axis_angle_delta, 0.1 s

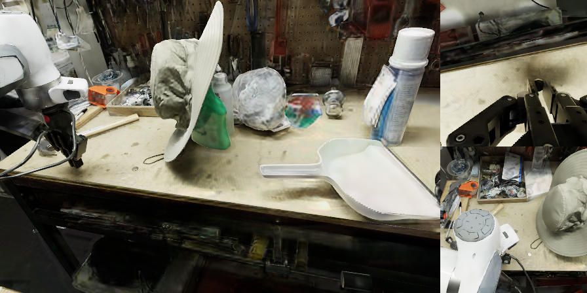R 401 -72 30, 0 2 -100, 19 98 2, 14. Camera -21 -613 430, 77 28 -57, 28 -95 -9

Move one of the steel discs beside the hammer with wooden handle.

position: -0.3 4.0 1.3; rotation: -0.32 0.06 0.95 3.5; gripper: 0.0
